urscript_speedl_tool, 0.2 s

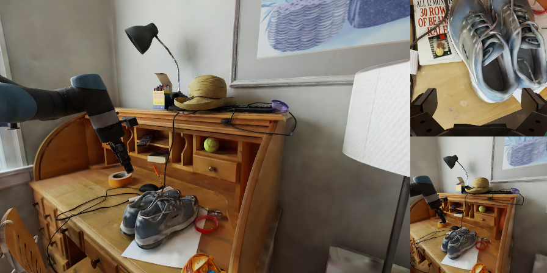R -266 211 547, 24 96 17, 59 0 -81, 85. Camera 444, 0 18 98, 100 -1 0

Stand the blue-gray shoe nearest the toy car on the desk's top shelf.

speedl(in_tool([0.017, 0.240, 0.150, -0.17, 0.28, -0.45]), a=5)
rq_move(0)
